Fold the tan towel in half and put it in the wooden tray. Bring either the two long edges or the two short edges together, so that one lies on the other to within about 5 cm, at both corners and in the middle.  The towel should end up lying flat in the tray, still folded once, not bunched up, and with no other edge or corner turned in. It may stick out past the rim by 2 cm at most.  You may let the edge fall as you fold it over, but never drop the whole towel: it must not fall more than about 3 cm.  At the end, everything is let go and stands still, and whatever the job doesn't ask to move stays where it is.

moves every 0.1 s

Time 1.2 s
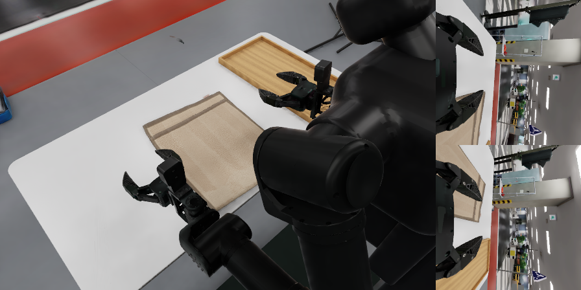C548 R534663471423510563564502577096e641643367 L445674399432512573572494569095e546646290

R499509499498502498490
R497518499495503495490
R495526497493504493479e505502511
R494525497493505493483e507503516
R492528494492503492476
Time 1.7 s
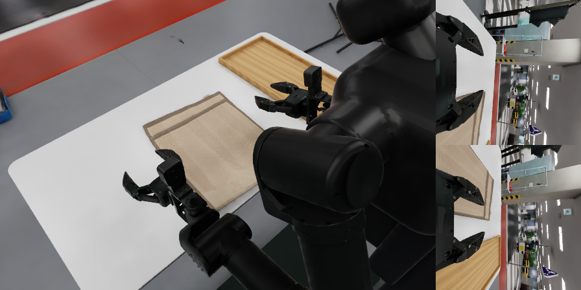C548 R533674470429523567569502572077e642643369 L445674399432512573572494569095e546646290

R492527495492504492482
R494526498492505493476e494506514
R493526497492505493483e496507519
R495516498496502495489
R495514498496502496493
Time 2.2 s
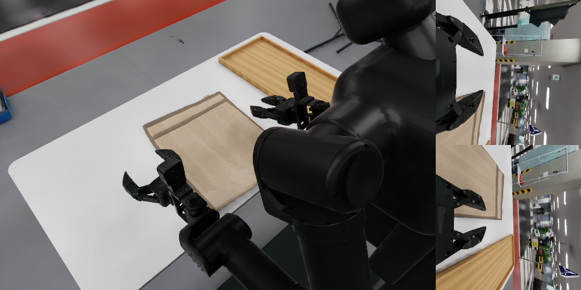C548 R531688469439541568575502566049e639646374 L445674399432512573572494569095e546646290

R498518499495503495500e498504516
R496518498495503496500e500504520
R497510499499500497500
R498509499498500497500
R499510500497501497500e502502516
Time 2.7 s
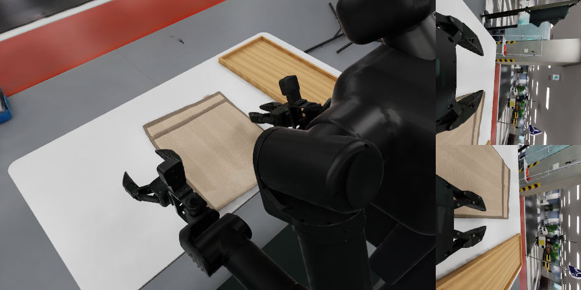C548 R531695468445550567578502563046e638648380 L445674399432512573572494569095e546646290

R498508500498502498500e504502520
R499507500499501497500
R498507499
R498507500498501498500e502501516
R498508499498501498500e503501519
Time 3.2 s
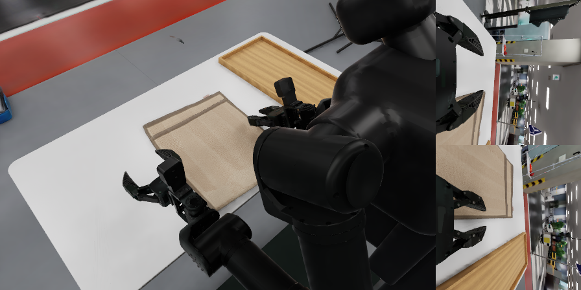C548 R530699468449554567580501560046e638648386 L445674399432512573572494569095e546646290

R498504501
R500502500
Re502500506
hold
hold
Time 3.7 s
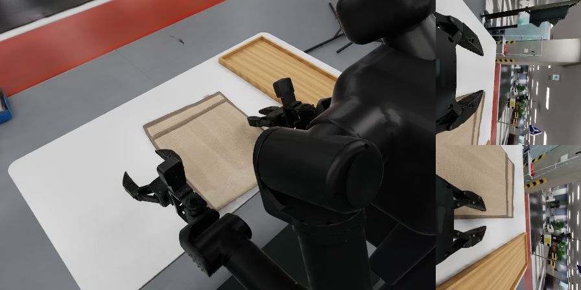C548 R530700468449555567580500561046e639648390 L445674399432512573572494569095e546646290

hold
hold
R499504500499500500493
R499507500499500500493
R499508500500500500494
R499508499500500500493e504499513
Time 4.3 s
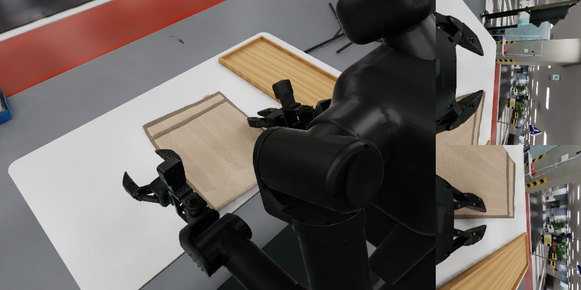C548 R530702468449555566580501560039e639648390 L445674399432512573572494569095e546646290

R499508498500500500494e505498515
R501508500
R500507499
R501505499499500499465
R502504499499500499465e502499505
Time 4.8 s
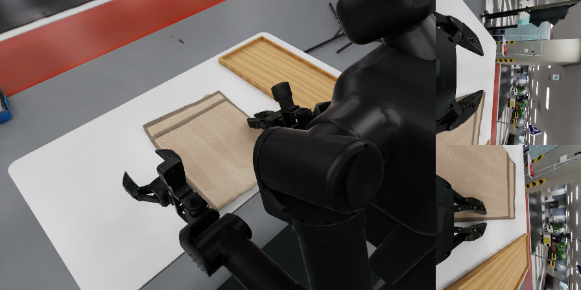C548 R529703468449554567580501560018e640648394 L445674399432512573572494569095e546646290

R503504499500500499475e502499505
R502505498500499499491
R502505498499500499491
R502504498499500499491
R502503498
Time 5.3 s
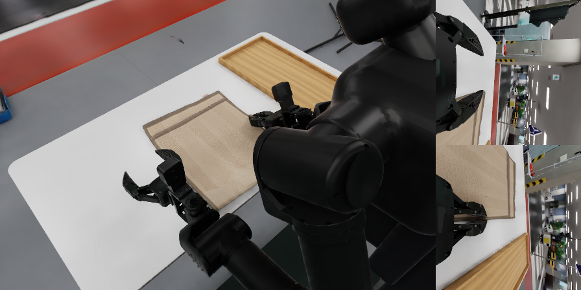C548 R529703469449554567580501560009e640648395 L445674399432512573572494569095e546646290

R501503498
R501503499
R501503499
R501503499
R501503499
R501503499
R501503499
R504492505
R506481511
R508465520501499500491
R508454526
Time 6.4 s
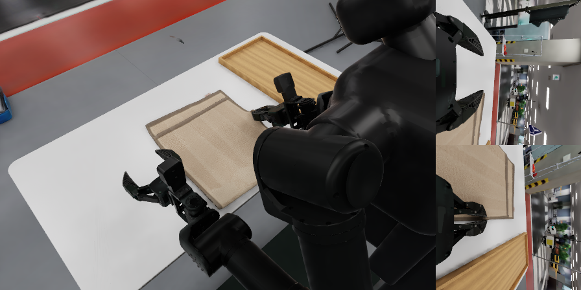C548 R531699470449557564579501562009e642647397 L445674399432512573572494569095e546646290

R509450530
R508449530502500502492
R508448530
R508448531503500501492
R508449531503499501492
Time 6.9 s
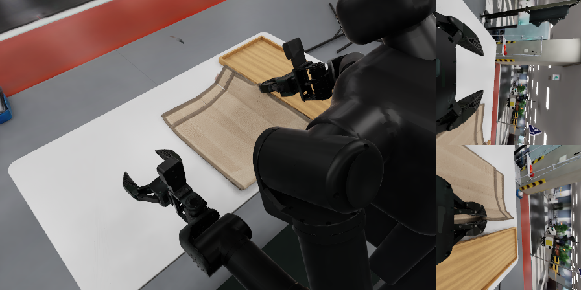C548 R537677483448558563577501564009e644645407 L445674399432512573572494569095e546646290

R509450533503500502492
R510458535503500502492
R510466535503500502492
R511474536
R512480536
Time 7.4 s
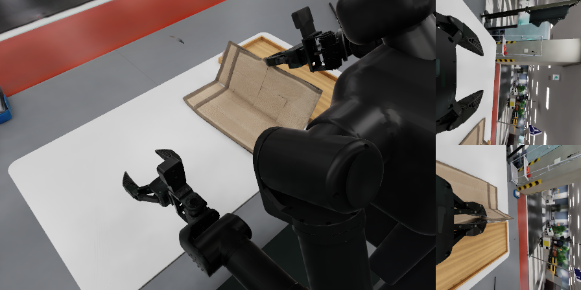C548 R542662498446556563576501565009e643642418 L445674399432512573572494569095e546646290

R513484537
R514487537501500501492
R517489537
R519490537502500500492
R520491535
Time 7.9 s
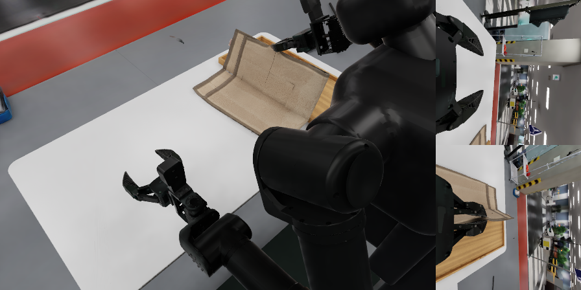C548 R548660512445556562575501566009e646637425 L445674399432512573572494569095e546646290

R522492533
R525493531
R527495530
R528496529
R528497528
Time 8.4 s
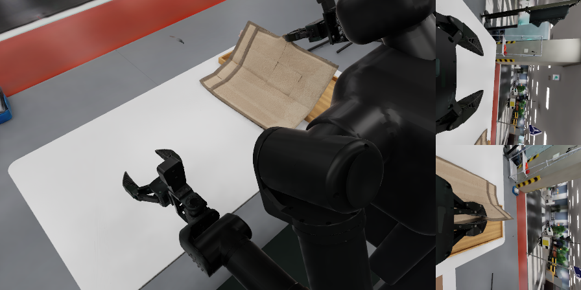C548 R561659527445556562575501566009e653630430 L445674399432512573572494569095e546646290

R528497528
R528497528
R527496528
R527496528
R528496528
